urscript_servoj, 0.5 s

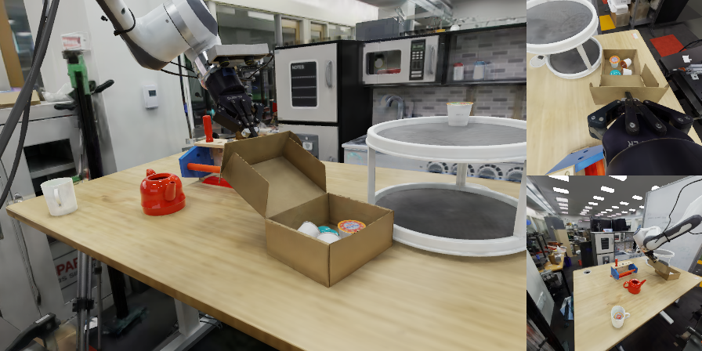R joints 2 27 11 -97 -39 97 -46, 587 -32 182, -22 -62 -75, -95 32 2, 0. Camera 4 -434 326, 79 53 -30, 53 -84 -8
servoj([0.0353, 0.4681, 0.1879, -1.6865, -0.6769, 1.6872, -0.8044])
rq_move(255)

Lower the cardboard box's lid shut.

servoj([0.0741, 0.5309, 0.1951, -1.6795, -0.6771, 1.7417, -0.7413])
rq_move(254)
